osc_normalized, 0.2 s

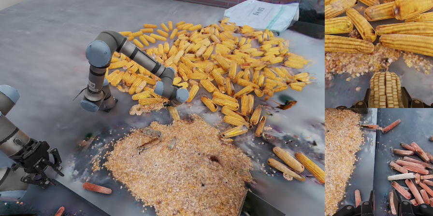R 369 -374 424, 48 -2 -88, -3 -100 1, 33. L 487 417 94, -38 43 -82, 76 66 -1, 50. Camera 833 -496 1114, -28 62 -73, 91 41 0

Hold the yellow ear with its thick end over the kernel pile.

[0.000, 0.000, 0.000, 0.000, 0.000, 0.000, 0.24, 0.019, -0.024, 0.028, 0.008, 0.005, 0.215, 0.78]
